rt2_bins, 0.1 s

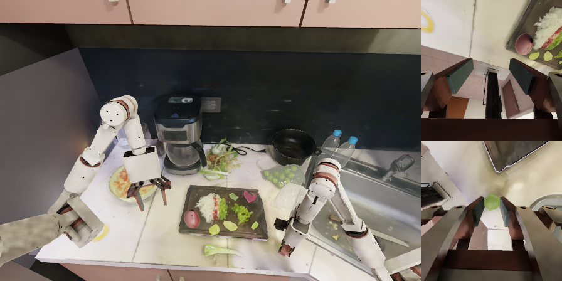R 350 -239 201, 0 0 -100, 84 -54 0, 29. L 421 181 326, -25 -8 -97, 28 -96 0, 63. Base. Camera 112 1 843, 77 0 -64, 1 -100 0

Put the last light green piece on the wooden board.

0 138 128 138 129 129 143 182 128 128 128 128 128 128 48 128 128 128
